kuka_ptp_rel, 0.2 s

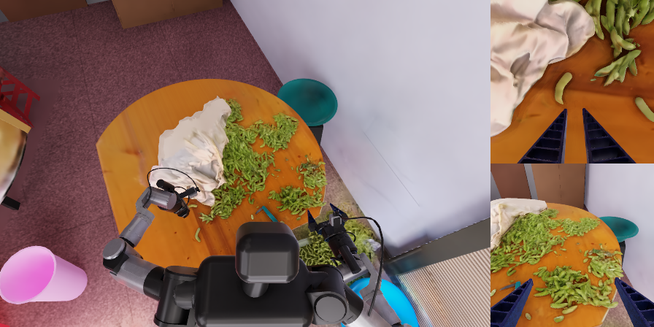R joints 41 -55 -8 -135 -21 2 -64, 346 -313 224, 93 27 -25, 28 -96 1, 103. L joints -32 61 -32 -88 75 66 126, 409 289 53, 19 -29 -94, -85 -53 0, 22. Camera -81 44 1408, 48 -3 -88, -1 -100 2

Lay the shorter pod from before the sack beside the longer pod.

L: PTP_REL {A1 -2.92, A2 -1.50, A3 -0.42, A4 5.61, A5 2.47, A6 1.38, A7 8.32}
L: GRIP(20.8)
